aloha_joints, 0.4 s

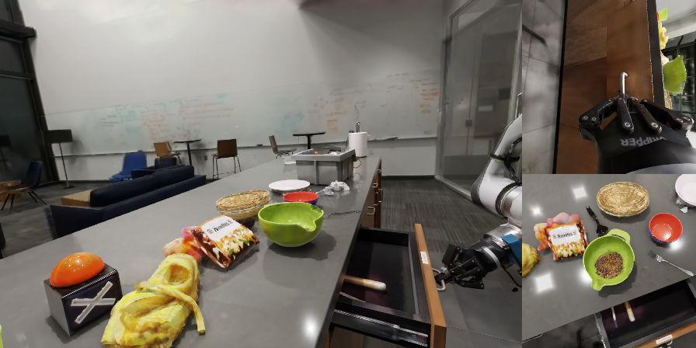R joints -56 40 14 -138 63 123 -69, 359 -56 -103, 33 83 -44, 40 30 87, 10. Camera -17 615 341, 90 -39 -19, -41 -91 -8
[-0.980, 0.691, 0.239, -2.415, 1.105, 2.143, -1.198, 0.11]

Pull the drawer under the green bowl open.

[-1.054, 0.676, 0.114, -2.420, 0.944, 2.059, -1.237, 0.00]
